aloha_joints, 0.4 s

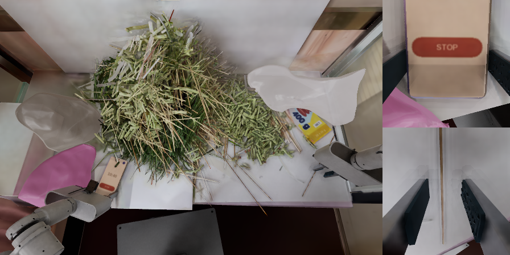R joints -83 42 103 -75 44 96 27, 360 -659 35, 0 -1 -100, -72 -69 1, 31. L joints -101 -98 144 -86 4 84 -28, 426 143 15, 26 -13 -96, -45 -90 0, 76. Torso joints 283. Base. Camera 332 -197 776, 35 -3 -94, -16 -99 -3
[-1.759, -1.714, 2.511, -1.497, 0.069, 1.458, -0.492, 0.81, -1.455, 0.732, 1.795, -1.310, 0.765, 1.670, 0.464, 0.32, 0.283, 0.000, 0.000, 0.000]

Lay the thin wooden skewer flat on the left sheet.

[-1.755, -1.711, 2.514, -1.529, 0.069, 1.485, -0.492, 0.71, -1.455, 0.732, 1.795, -1.310, 0.765, 1.670, 0.464, 0.32, 0.283, 0.000, 0.000, 0.000]
